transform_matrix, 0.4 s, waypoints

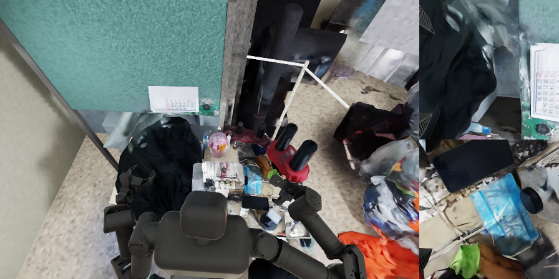R 301 -382 116, 31 18 -93, 86 -48 19, 94. L 373 343 188, 94 -24 -26, -25 -97 0, 94. Camera -129 -23 1232, 56 2 -83, 6 -100 1
right matrix: 0.411 0.857 0.312 0.301 0.858 -0.479 0.184 -0.382 0.307 0.192 -0.932 0.116; gripper: 0.094
left matrix: 0.249 -0.249 0.936 0.373 -0.066 -0.969 -0.240 0.343 0.966 -0.002 -0.257 0.188; gripper: 0.094

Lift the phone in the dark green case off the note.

right matrix: 0.071 0.997 0.031 0.276 0.978 -0.076 0.196 -0.288 0.198 0.017 -0.980 0.029
